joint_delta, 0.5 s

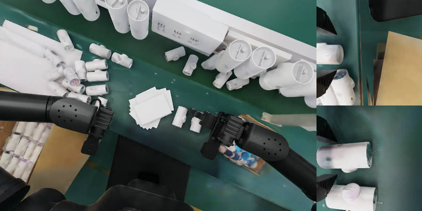R joints -42 -66 68 -128 41 -17 71, 322 -151 20, 20 15 -97, 14 97 18, 63. L joints -104 67 -134 -142 -33 -16 -90, 210 299 51, 6 36 -93, 13 92 37, 69. Camera 264 29 764, 7 2 -100, 23 -97 0

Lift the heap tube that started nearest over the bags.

R500500500500500500500501 L502488450531459504540494
